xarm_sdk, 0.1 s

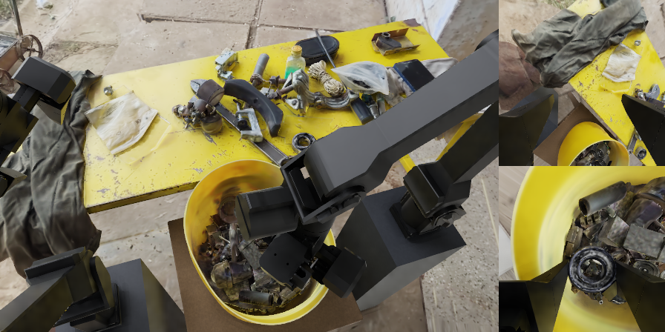R -20 -34 27, -12 13 -99, 83 56 -2, 51. L 192 289 194, 35 2 -94, 72 -65 25, 85. Camera -171 89 592, 52 -16 -84, -28 -96 1
right.set_servo_cartesian([-20.1, -34.4, 27.4, -178.5, -9.7, 124.0])
right.set_gripper_position(500)
left.set_servo_cartesian([192.0, 288.7, 193.9, 164.8, -13.9, 51.9])
left.set_gripper_position(837)

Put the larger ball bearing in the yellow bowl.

right.set_servo_cartesian([-20.1, -33.8, 40.6, -178.6, -9.8, 124.1])
right.set_gripper_position(673)
left.set_servo_cartesian([191.8, 288.7, 194.0, 164.7, -13.9, 52.0])
left.set_gripper_position(850)
